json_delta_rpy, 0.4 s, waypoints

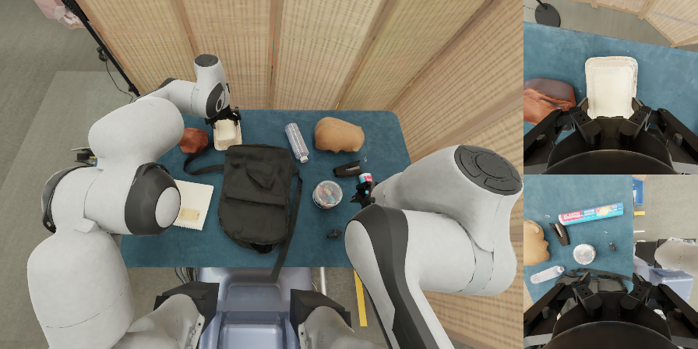R 329 -252 294, -2 2 -100, -100 1 2, 85. L 733 182 63, 0 -1 -100, 23 -97 1, 85. Camera 224 -11 835, 36 2 -93, 8 -100 1

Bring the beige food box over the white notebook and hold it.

{"left": {"position": {"x": 1.6, "y": 3.8, "z": 30.9}, "rotation": {"roll": -0.2, "pitch": 0.0, "yaw": -1.1}}}
